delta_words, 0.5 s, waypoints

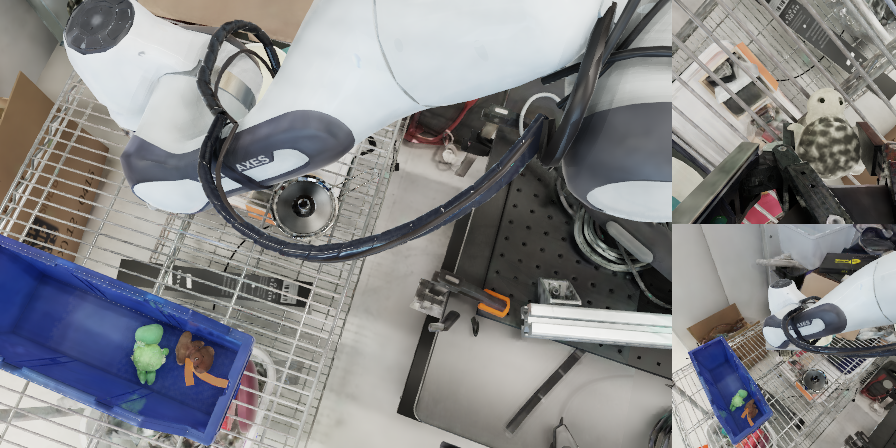R -214 745 312, 0 100 0, -87 0 -50, 49. Camera 758, 0 96 29, 100 0 0

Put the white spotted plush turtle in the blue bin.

R left 8 up 121 near 30 tipnear 2 cw 10 tipleft 1 close 40
